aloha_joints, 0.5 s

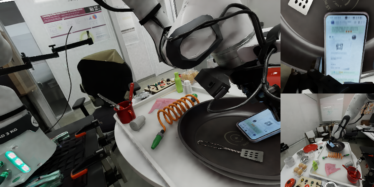R joints -21 42 -4 -113 0 178 7, 619 -300 79, 32 -19 -93, 52 85 0, 88. Camera 237 -474 333, 31 89 -34, 87 -41 -28
[-0.370, 0.736, -0.077, -1.977, 0.005, 3.100, 0.131, 1.00]

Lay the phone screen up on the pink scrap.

[-0.381, 0.832, -0.070, -1.885, 0.006, 3.116, 0.129, 1.00]
